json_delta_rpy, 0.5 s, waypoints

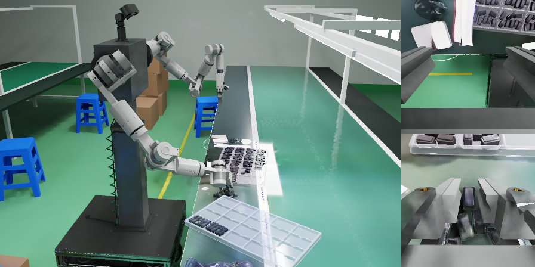R 459 -105 23, 6 71 -70, 100 -8 1, 19. L 400 481 299, 2 -1 -100, -1 -100 1, 74. Camera 511 -1775 923, -10 93 -34, 99 10 0

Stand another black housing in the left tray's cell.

{"right": {"position": {"x": -0.1, "y": 0.1, "z": 0.1}, "rotation": {"roll": 0.0, "pitch": 0.1, "yaw": 0.0}, "grip": 0.10}, "left": {"position": {"x": -0.5, "y": 2.2, "z": -0.3}}}
